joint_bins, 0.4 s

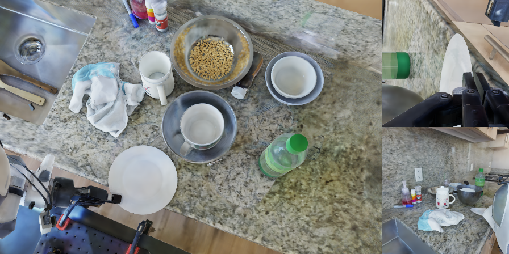R joints 8 23 31 -160 -70 101 85, 251 -33 214, 24 -90 -37, -23 32 -92, 5. Camera 256 -247 1145, 26 10 -96, 36 -93 0

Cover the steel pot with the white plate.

127 80 153 122 162 118 91 1
